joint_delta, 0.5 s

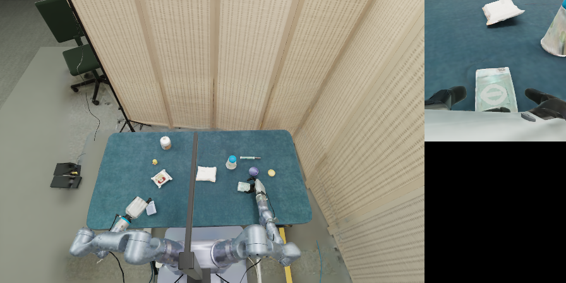R joints -4 -109 64 -83 -36 17 -48, 412 -282 38, 25 81 -53, 96 -29 0, 72, tips -15 89 121, -32 149 129, -32 79 85, -47 75 75, -63 69 70. L joints -8 -77 7 -70 111 89 32, 277 344 106, 49 6 -87, 54 -81 25, 80, tips 5 80 128, 21 148 138, 27 73 101, 42 71 88, 56 65 74. Camera -137 -44 1399, 55 -1 -84, 0 -100 1

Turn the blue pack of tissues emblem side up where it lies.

R580524405429547771360508t500500500i500500500 L475471532496556414689499
